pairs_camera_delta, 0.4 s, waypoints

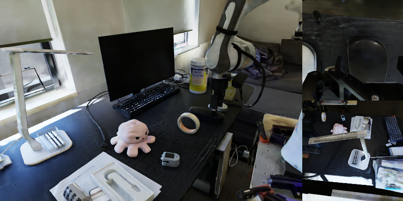R 307 48 862, 9 91 41, -56 39 -73, 88. Camera 496, -5 -90 -44

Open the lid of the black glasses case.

position x=-4 y=+20 z=+14 rotation rx=-0.2 ry=-0.2 rz=-0.2
